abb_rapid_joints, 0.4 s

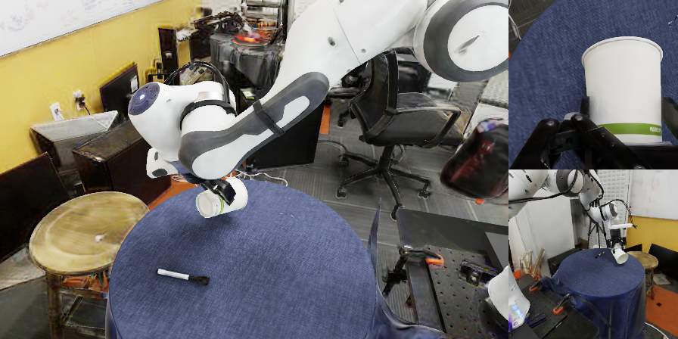R joints -11 51 12 -77 -36 108 -48, 664 -131 97, -25 -40 -88, -87 49 2, 71. Camera 475 479 631, 14 -80 -58, -98 -20 4
MoveAbsJ [-11.4,51.3,11.7,-76.9,-35.7,108.0,-47.6], vmax, fine, tool0;
g_MoveTo 71.1;

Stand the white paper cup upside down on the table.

MoveAbsJ [-25.4,41.6,20.8,-94.0,-24.2,128.9,-56.1], vmax, fine, tool0;
g_MoveTo 70.5;
